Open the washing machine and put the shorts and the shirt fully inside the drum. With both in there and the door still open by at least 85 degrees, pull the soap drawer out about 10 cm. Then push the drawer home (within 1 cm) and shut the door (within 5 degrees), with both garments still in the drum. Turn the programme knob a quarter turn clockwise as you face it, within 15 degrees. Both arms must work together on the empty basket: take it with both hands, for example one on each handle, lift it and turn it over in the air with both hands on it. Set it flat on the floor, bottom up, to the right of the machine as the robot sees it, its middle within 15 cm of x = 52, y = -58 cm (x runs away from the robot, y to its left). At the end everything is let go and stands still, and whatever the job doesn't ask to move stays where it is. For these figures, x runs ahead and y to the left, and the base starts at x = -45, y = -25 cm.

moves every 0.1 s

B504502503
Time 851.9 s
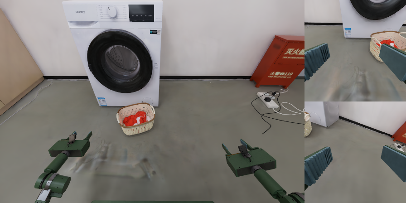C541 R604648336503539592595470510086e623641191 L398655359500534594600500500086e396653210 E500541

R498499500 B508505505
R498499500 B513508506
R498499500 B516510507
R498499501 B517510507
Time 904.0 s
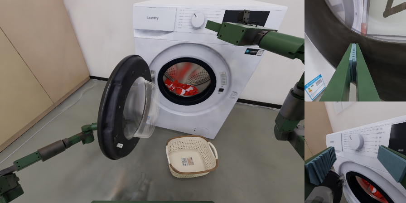C542 R559522381459496591591508541074e625600318 L479644372598501519519500402000e361630290 E500541

R526496489501499486500e505494500 L539500495500496500500
R510500495499499494500 L540500499500495500500
R503501499 L540499502500495500500
R501502500e485506503 L539498507501494500500
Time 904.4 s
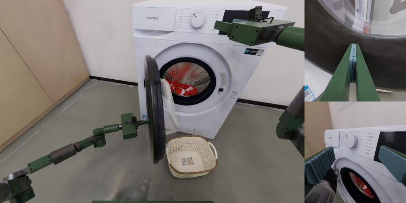C542 R563521379458499591591500542077e625598319 L496645372596502526526500404000e371635290 E500541

R501502501e480508504 L538499511501492500500
R493502504499503500500 L537499515500490500500
R489501507498507500500 L535498519500490499500
R479499514497514500500e430495518 L532498521500491499500
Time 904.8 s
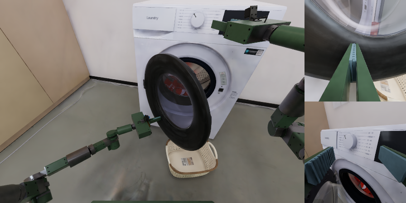C542 R561521382467501594594500533077e613598321 L512645378592501539539500408000e386640290 E500541

R470498519497520499500e382501516 L530498523500491500500
R459499519496521500500 L526498524500491500500
R458499520496522501500 L522497523500492499500
R465500516496518501500e402496479 L517497521500493499500
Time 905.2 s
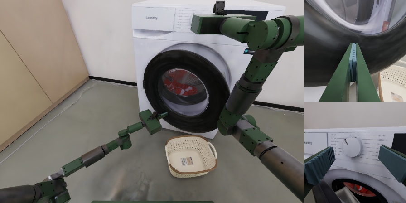C542 R546520391499505600600500501077e569597323 L523645387586501550550500414000e402642290 E500541

R472502512496514500500e426495476 L513498521500494500500
R484505506497507500500 L510498519500495500500
R493505500 L508499516500495500500
R500506500 L505499512500496500500
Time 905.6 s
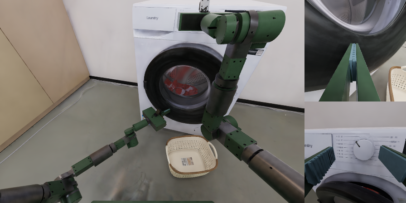C542 R540519393508506600600499492077e553596318 L527645394583502556556500417000e411642290 E500541

R500506500 L503499509
R500505500 L501499505
R500505500 L499499503e505502496
R500504500 L498500502e505502496
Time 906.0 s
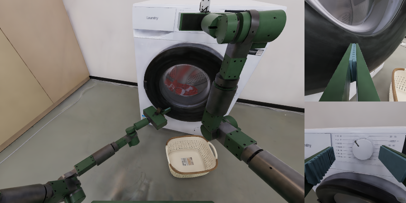C542 R541519393508506599600500492077e553596318 L528645396582502557557500418000e415641290 E500541

R500502500
hold
hold
hold
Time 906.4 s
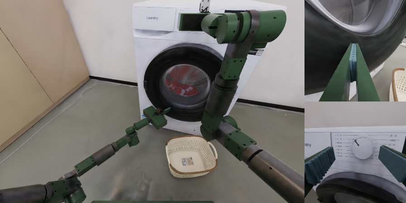C542 R541519393508507599600500492077e553596318 L528645396582502557557500418000e415642290 E500541

hold
hold
R502501504499503500500 L501500501
R505502508498506501500 L501500502
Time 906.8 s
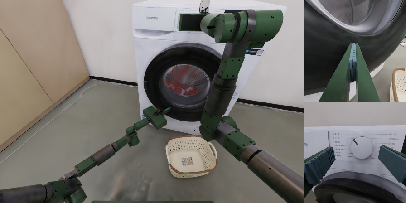C542 R542520394511508599599500489077e551595317 L528645396582502557557500418000e415642290 E500541

R507504513498509501500 L501500504
R510506518497511500500 L502500506
R509506518498508500493 L502500507
R505504516499504501493 L502500507
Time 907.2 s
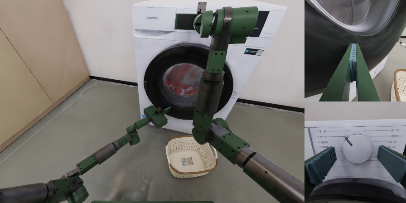C542 R546523402524512596597500476072e544594314 L529645399582502557557500418000e417641291 E500541

R504503513 L501500505
R502502509 L501500503
R501501505500500500470 L497499499500499500514
R501501501500500500471 L492499495500499500506
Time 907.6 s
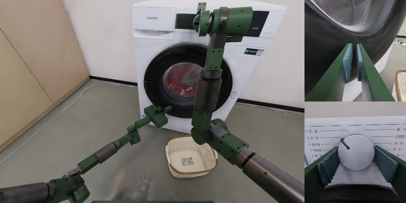C542 R547523405525512596597500475054e542594313 L528644399582502558558500418007e417641291 E500541

R500500500500500500487 L483501489500500500506
R500500500500501501488 L477501484500500500508
R500500500503502510488 L475501482500500500514
R500500500505502517488 L473502482500500500511
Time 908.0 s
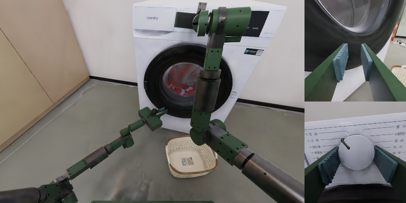C542 R546523405525512596596510474054e541594313 L519644393582501558558500418024e406644287 E500541

R500500500507503528490e504500503 L478502485500500500509
R500500500509504537490e505499504 L483501488500500500506
R501500500510504538490 L491501494
R500500500510505538490 L498501499
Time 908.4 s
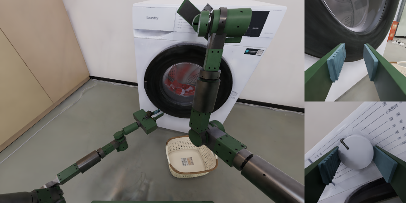C542 R546523405525512596574561474054e540594312 L513644389582501558558500418031e398646284 E500541

R499500500509505539490e496499498
R499500500510504539490e503500502
R501500500510504538490
R501501500509504538490
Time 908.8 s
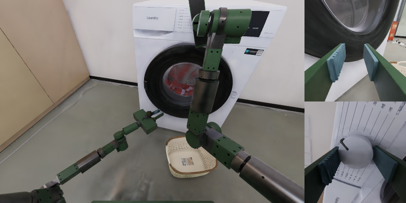C542 R546522405524511596524595483054e537593310 L513644389582501558558500418031e398646284 E500541

R500501500507504531490e501500501
R500501500506503523490e510501507
R501501500503502512490
hold
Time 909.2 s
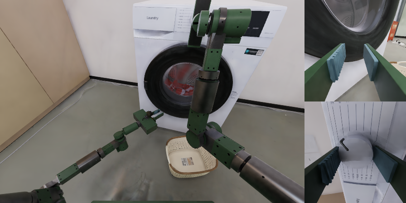C542 R546522405524511596496599490054e537593310 L513644389582501558558500418031e398646284 E500541

hold
hold
hold
R501501500499500500520
R501501499500500500520
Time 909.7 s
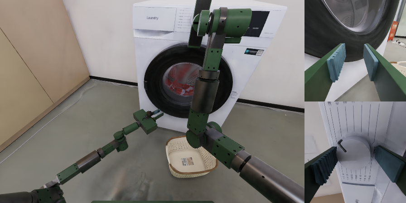C542 R547523405525512596496599489069e538594310 L513644389582501558558500418031e398646284 E500541

R498499492500499501508e516503510
R496499487500497500500e521502513
R498501477504497500500
R498505469507496502500
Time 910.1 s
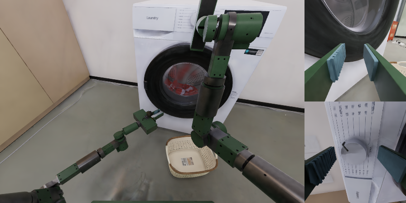C542 R547523397522508597494600493073e545600311 L513644389582501558558500418031e398646284 E500541

R501519460515497500500e526556482
R506530453522499498500e547581471
R510540452525498490493 L497500495498502499500
R514546452526497484493 L494500490496503497500
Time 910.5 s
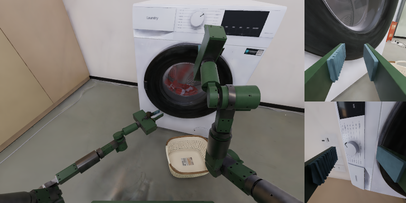C542 R549534376516472595502596528068e567630295 L512645388582502557557498418031e396645284 E500541

R514555460522494479494 L488502483492505495500
R516562468518492474495 L484501476488507493500
R517564476512488471493 L481503473486507492500
R517566482508486469495e620497424 L479503472485508492500
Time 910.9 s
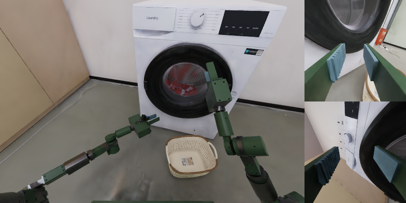C542 R555559363486448584530579553059e619647266 L505645377588501548546475415031e382643283 E500541

R517560486505485468495e607475435 L479504471484508493500
R515556487503484467500 L479503471483508494500
R514548488501483467500 L480503470483508495500
R513545488499483467500 L480503471483508495500
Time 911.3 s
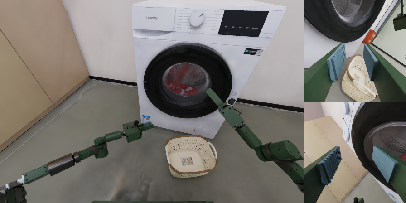C542 R560582357442463573548558566055e659629248 L497646364593504535532449420031e366637283 E500541

R515548487494480472494 L479503471481508495500
R517553486489478477494 L479503471480507496500
R520558484483478484493 L479503472480507497500
R521562483476479490494 L480503471480507497500
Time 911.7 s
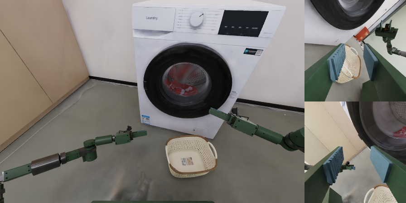C542 R566606350414498551540560569046e678605246 L488647351597506523520425437031e353629283 E500541

R520563483472480496494 L480502472479506498500e477488491
R519563482469482501495 L479502472478506498500e479490489
R518561483468484503494 L481505472479505498500
R516559483467485504495e490510525 L483506474477505498500
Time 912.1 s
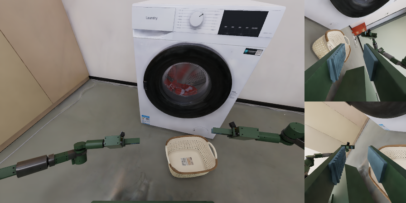C542 R575635343404515523523588542038e677605252 L480649339599509511512407465031e344624281 E500541

R508555486468486506494e483517531 L493512481476504498500
R501552488469486507495 L501517489476502499500e505505499
R494540492476488506500 L506516495481501499500e511513497
R489528497483491505500 L509515498487501499500
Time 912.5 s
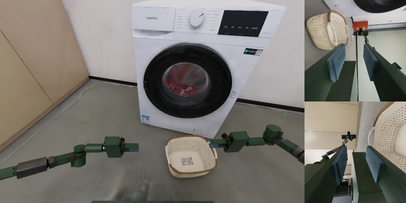C542 R575655338401510499510599505033e669613265 L480655334599510505510401496031e344624281 E500541

R492513499491496503500 L506508500493500499500
R497502499e495507500 L502501500
Re498504497
hold
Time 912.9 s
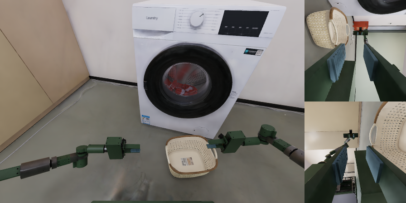C542 R574656339400508497508600501033e666616268 L481657334599510505510400500031e346625281 E500541

hold
hold
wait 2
B501495501
B501491502
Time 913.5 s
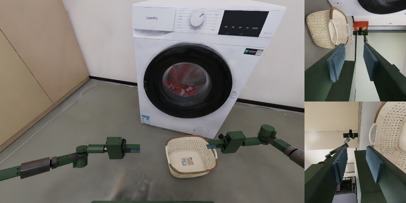C542 R574656338400508497508600501033e666616268 L481657334599510505510400500031e346625281 E500541

B502486503
B502483503
B503481504
B503481504
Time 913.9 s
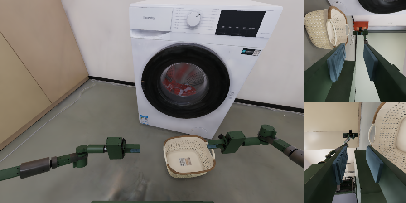C541 R576655337400508496508600501033e669615267 L484656332599510505510400500031e349624279 E500541

B503481504
B503481504
B503481504
B503481504
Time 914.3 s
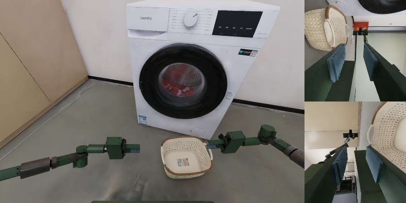C541 R571655340400508497508600501033e663615269 L478656336599510504510400500031e343624284 E500541

B503481504
B503481504
B503481504
B503481504
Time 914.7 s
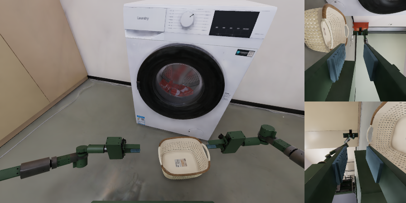C541 R577654337400508496508600501033e669614266 L484655333599510505510400500031e349623280 E500541

B503481504
B503481504
B503481504
B503481505
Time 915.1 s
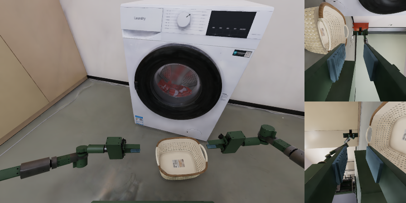C541 R578658336400508497508600501033e670618265 L485659333599510505510400500031e350627280 E500541

B503481505
B503481504
B503481504
B503481504
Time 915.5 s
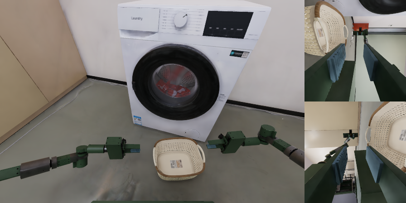C541 R576654339400508496508600501033e668613268 L483654334599510505510400500031e348622280 E500541

B503481504
B503481504
B503481504
B503481504
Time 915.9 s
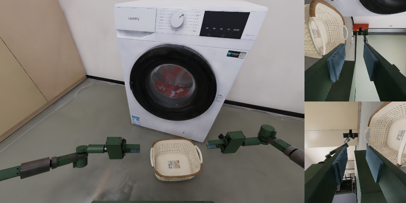C541 R577656340400508495508600501033e670616271 L484657335599510506510400500031e349625280 E500541

B503480505
B503480505
B503480504
B503486503
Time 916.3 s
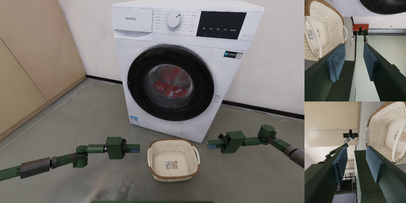C541 R576657337400508497508600501033e668616266 L484658333599510505510400500031e348626281 E500541

B502491502
hold
hold
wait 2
R499506501 L500507500
